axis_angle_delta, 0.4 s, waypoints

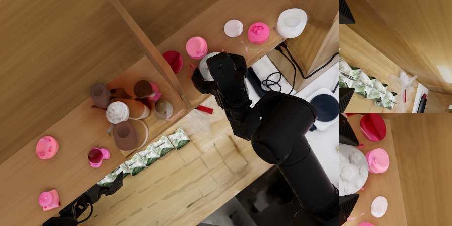R 667 -51 483, 69 41 -60, 51 -86 -2, 87. L 375 333 129, 78 -24 -57, -29 -96 0, 108. Camera 319 -164 1309, 22 24 -94, 16 -96 -21

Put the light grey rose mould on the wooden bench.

right position: -6.9 -6.9 0.1; rotation: -0.15 -0.56 0.82 0.3; gripper: 7.3
